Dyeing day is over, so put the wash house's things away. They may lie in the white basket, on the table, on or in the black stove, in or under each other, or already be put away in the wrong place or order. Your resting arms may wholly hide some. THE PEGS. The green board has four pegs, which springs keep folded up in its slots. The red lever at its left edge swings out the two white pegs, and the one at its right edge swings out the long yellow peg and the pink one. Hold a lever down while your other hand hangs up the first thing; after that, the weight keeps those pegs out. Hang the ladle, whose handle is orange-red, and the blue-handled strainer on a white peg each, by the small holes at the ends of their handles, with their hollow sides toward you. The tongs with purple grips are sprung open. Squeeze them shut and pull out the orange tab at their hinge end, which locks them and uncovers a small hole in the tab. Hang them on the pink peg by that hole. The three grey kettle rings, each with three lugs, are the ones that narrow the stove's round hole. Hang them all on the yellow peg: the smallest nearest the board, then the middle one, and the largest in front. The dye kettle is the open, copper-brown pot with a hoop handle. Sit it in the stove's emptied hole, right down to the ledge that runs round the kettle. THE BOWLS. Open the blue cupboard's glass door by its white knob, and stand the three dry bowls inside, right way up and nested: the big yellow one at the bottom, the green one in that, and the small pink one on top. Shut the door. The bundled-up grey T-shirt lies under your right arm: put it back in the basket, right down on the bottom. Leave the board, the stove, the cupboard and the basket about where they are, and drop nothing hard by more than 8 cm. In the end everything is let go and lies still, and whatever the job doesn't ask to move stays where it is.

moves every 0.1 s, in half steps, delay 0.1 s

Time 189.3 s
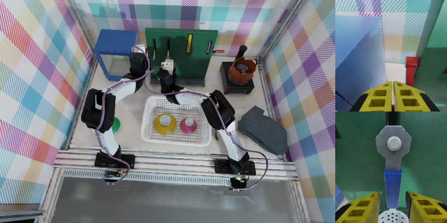C562 R502694424504519598600498497033 L468682431497527596600499504002

R500480470504502506500 L502522494492502502500
R501478450504504506500 L499518480490500503500
R503462434508504508500 L498512468490500503500
R506434422511504511500 L495500432490500507500
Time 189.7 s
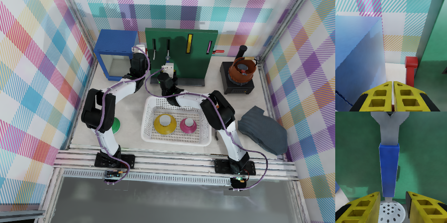C562 R503700420504523597600493497033 L467682431497527596600499504002

R512412419515506515500 L495482402492502508500
R536392426515508517500 L492464386501506524500
R558388429513510517500 L496454386510510538500
R581394434511510515500 L488440417527514557500
